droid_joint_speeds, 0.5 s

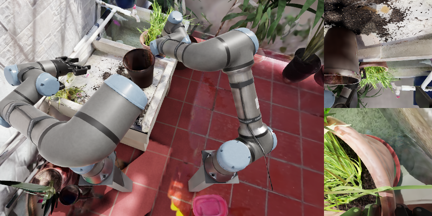R joints -63 -137 -75 -40 100 86, 775 -8 172, 20 30 -93, -81 -48 -33, 13. L joints -30 -67 -134 -77 33 -81, 452 364 397, 68 -49 -54, 58 81 0, 83. Camera -183 -19 1080, 48 0 -88, -1 -100 -1

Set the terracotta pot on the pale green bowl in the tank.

[-0.03, -0.06, 0.11, -0.06, 0.01, -0.02, 1.00, 0.00, 0.00, 0.00, 0.00, 0.00, 0.00, 0.06]
